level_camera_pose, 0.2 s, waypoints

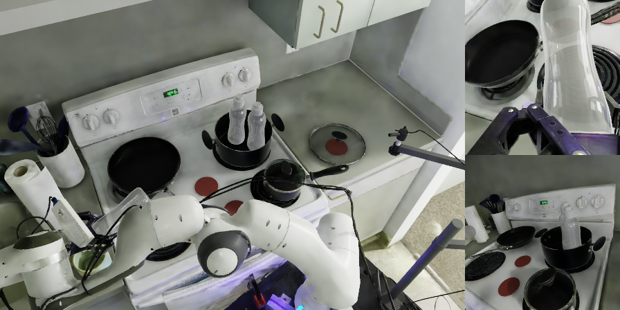R -366 992 562, 49 56 67, 66 26 -70, 66. Camera 1147, 0 76 65, 100 0 0
R409748390549556567566526430066

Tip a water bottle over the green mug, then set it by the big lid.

R409747390549556567566526430027
